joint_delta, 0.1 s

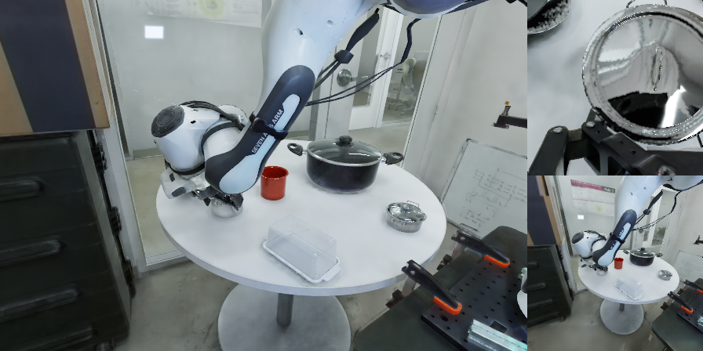R joints 32 54 -2 -88 -46 135 -59, 639 272 29, 32 -44 -84, -80 -59 1, 80. Camera 34 548 449, 74 -50 -44, -55 -83 2

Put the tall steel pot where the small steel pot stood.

R506499498497498500510490
